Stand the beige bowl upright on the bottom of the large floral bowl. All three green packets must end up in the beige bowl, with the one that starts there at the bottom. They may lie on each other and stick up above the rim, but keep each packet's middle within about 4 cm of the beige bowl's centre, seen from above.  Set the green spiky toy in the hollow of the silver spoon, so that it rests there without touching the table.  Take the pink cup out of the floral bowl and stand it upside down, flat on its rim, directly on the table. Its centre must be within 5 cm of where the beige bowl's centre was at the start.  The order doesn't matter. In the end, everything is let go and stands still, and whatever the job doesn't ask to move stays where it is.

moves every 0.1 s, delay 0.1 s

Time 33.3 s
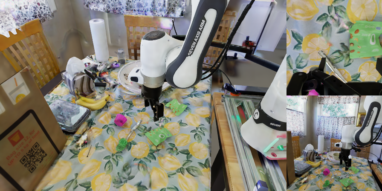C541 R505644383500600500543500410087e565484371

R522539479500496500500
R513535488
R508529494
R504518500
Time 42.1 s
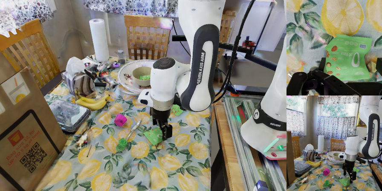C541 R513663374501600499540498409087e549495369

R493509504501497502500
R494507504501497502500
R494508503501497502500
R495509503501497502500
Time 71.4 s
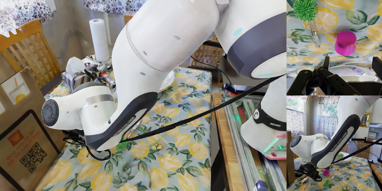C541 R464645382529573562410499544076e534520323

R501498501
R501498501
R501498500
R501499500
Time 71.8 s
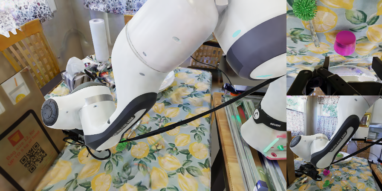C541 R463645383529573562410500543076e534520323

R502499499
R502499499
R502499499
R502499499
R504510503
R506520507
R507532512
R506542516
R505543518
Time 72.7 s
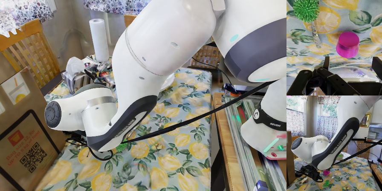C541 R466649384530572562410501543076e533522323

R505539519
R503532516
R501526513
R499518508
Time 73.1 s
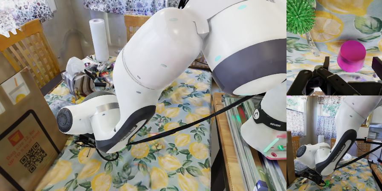C541 R469659390531571563410501543076e531528323

R497513503
R496510500
R496509499
R496508499498499502460
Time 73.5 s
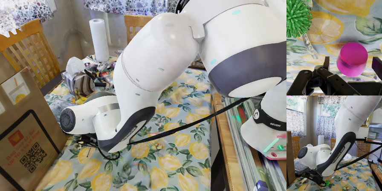C541 R469660391531571563410501543076e530529324

R496508499498499502460
R497508500498500502460
R499506501499500501460
R499503502500500500460
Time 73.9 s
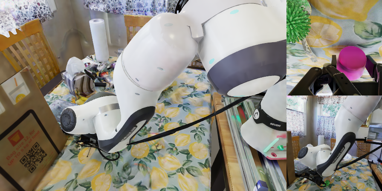C541 R468661391529573562409500542051e530529324

R500503500500500500460
R500503500500500500460
R500503500500500500460
R500503500
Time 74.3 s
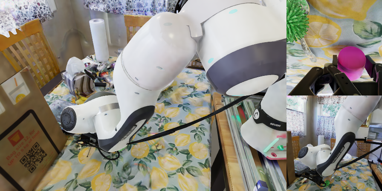C541 R468661391529573562409500543051e530528325

R500503500
R500503500
R500503500
R500503500
R500503500
R500503500
R500490500
R500478500
R500458497
R501439495
R508439483489496500490
R516446470478491499490
R525462455467487500490
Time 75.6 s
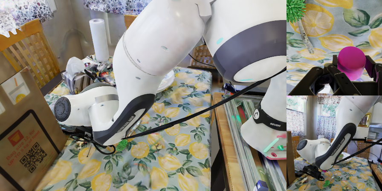C541 R465649389526577558408501540051e533519328

R530477443459486501490
R532485438455485501490
R532487438454484502490
R530488439454484502490
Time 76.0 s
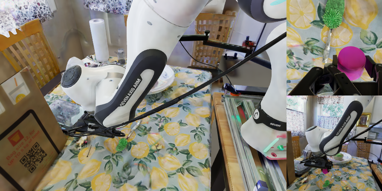C541 R470647372520595524404515523051e540504339

R529489441455483503490
R528490441456483503490
R528492441457483504490
R529493440457483503490
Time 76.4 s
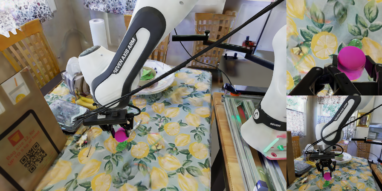C541 R474646356517597486402518503051e544497352

R529493439457483502490
R528494440456483502490
R525497440456483502490
R520506448460484502490
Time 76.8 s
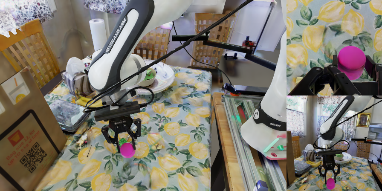C541 R482643339521583449403512480051e545498363

R514514455463486501490
R509528467475491500490
R505540476484495499490
R504541484491498499490
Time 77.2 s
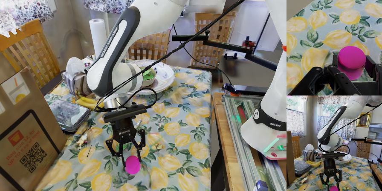C541 R486647328527565429406501466051e539507371

R503536488494498498490
R502529493497499499490
R501524495
R503521496
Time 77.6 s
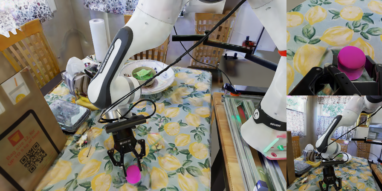C541 R486657326528561426407500464051e534516374

R504519496
R505515496
R506512497
R506509497
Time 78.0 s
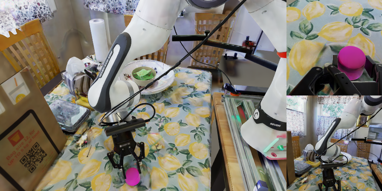C541 R485660325528560425406499465051e532520374

R506507497
R507506497
R507506497
R507505497
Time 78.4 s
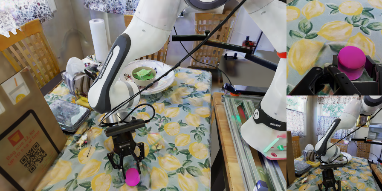C541 R485661325528560425406499465051e532520374

R505504498
R504502499
R503502501
R503502501
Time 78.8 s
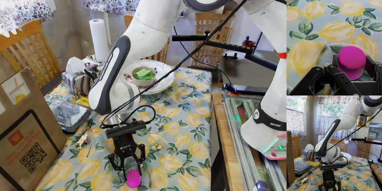C541 R486662324528560425407499464051e532521374

R503502501
R503502501
R503502501
R503502501
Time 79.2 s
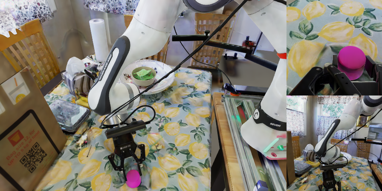C541 R486662324529559425407500464051e531521373

R503502501
R503502501
R503502501
R503502501500500499528
R503502501500500499528
R503502501500500499528
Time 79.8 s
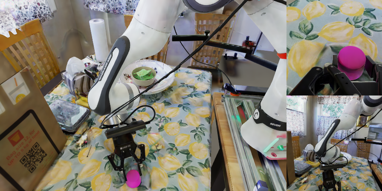C541 R486662324529560425407500464054e531521373

R502500500500500500521
R497488505500500500512
R494477511
R493459519
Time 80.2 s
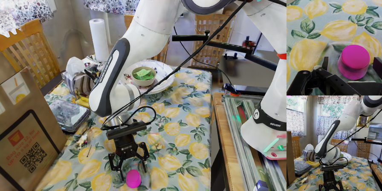C541 R487663325529560425407501464079e532520373

R494442526
R501437524508496505500
R511439521517492509500
R525444511526488513500
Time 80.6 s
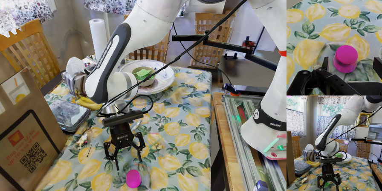C541 R483652331528562427407497462079e535513372

R533449503532485517500
R540451498536484519500
R543452497537483520500
R544452500536484521500
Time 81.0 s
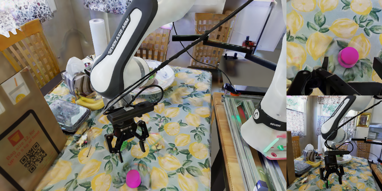C541 R488640331524584451415494447079e549494361

R542453504535485521500
R538458507530488519500
R533463508526490517500
R525471509519493514500
